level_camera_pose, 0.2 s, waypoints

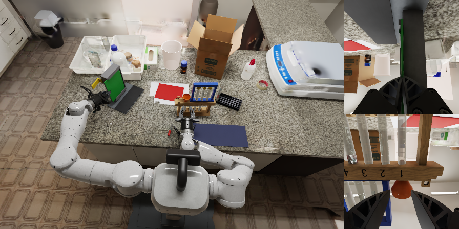R 104 928 648, 2 -14 99, -100 -1 2, 35. L -397 930 764, 42 35 84, -89 1 45, 3. Camera 1079, 1 84 54, 100 -1 0
R526732412502486599400499502035 L401733441542535584411501545003

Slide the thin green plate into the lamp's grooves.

L401733442542534584411501545000
